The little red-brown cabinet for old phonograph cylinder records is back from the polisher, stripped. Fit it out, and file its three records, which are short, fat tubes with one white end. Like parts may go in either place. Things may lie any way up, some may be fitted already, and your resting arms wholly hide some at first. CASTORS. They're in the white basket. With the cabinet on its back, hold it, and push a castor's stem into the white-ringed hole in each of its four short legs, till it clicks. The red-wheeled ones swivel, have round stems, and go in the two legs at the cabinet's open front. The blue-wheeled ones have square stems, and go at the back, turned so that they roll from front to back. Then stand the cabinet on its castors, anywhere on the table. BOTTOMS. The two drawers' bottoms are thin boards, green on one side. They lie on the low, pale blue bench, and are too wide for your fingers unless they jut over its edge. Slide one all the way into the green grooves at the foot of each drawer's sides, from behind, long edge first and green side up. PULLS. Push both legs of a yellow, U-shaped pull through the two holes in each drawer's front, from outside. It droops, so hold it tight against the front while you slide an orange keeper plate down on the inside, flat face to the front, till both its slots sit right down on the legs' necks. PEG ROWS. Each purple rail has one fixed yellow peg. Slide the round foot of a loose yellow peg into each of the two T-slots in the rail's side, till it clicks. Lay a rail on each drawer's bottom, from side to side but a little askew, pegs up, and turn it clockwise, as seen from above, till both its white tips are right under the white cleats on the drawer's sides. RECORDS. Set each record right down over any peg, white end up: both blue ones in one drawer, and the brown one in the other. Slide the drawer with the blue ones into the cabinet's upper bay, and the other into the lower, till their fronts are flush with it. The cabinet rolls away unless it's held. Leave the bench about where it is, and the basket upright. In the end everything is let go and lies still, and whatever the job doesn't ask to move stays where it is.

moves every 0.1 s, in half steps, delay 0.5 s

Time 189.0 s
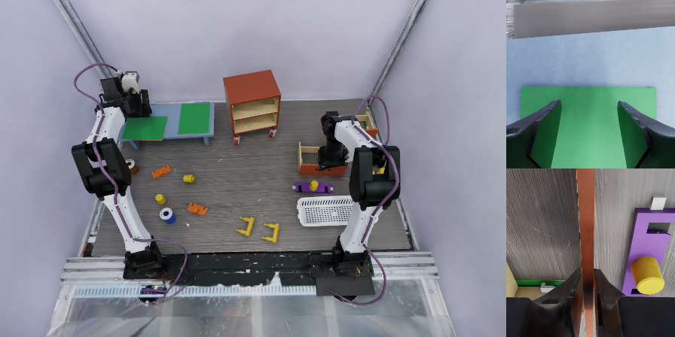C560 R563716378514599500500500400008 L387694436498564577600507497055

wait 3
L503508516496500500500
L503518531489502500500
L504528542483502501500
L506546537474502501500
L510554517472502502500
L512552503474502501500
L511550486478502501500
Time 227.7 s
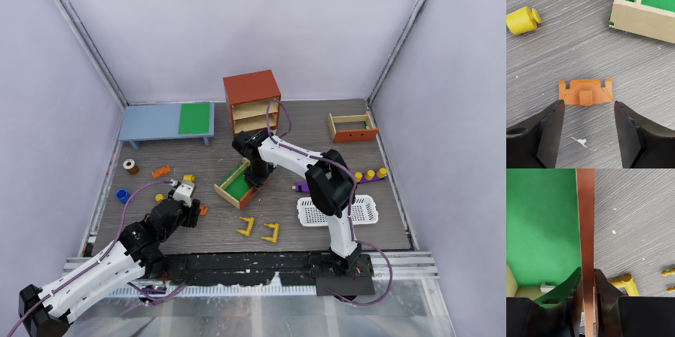C560 R500715358502600504581501442008 L445710340526555579592510462049

R508500507 L498512496
R508500507 L498510496
R508500507 L498510496
R507500506 L498510496
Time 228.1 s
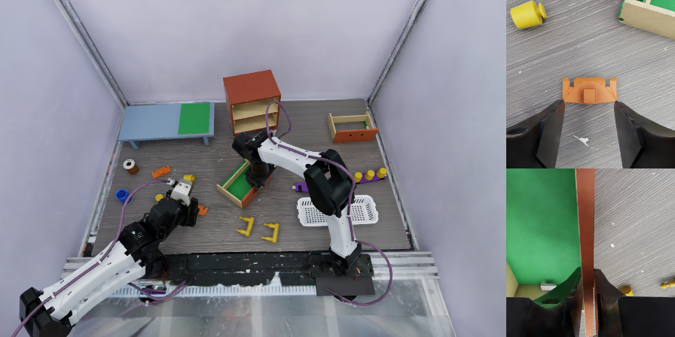C560 R502716360506599508581500442008 L443710341523557579594508467049

R507500506 L499508498
R507500506
R505500506
R505500506
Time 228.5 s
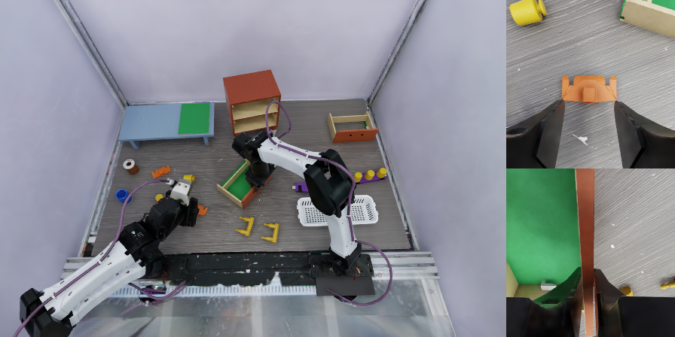C560 R502716360506599508581500442008 L443711341523557579594507467049

R504500505
hold
hold
hold
